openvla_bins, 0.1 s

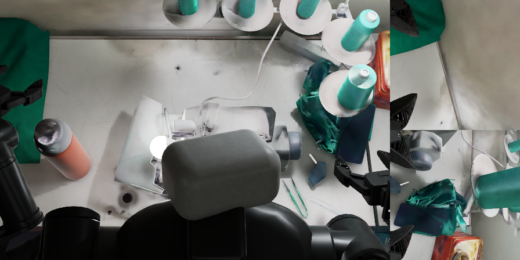R 379 54 1292, -17 -49 85, 98 -12 12, 92. L -410 -140 1339, 33 -50 80, 92 35 -17, 92. Camera 1441, 0 -32 -95

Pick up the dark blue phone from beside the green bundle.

134 132 148 118 128 141 255 128 128 128 128 128 128 255
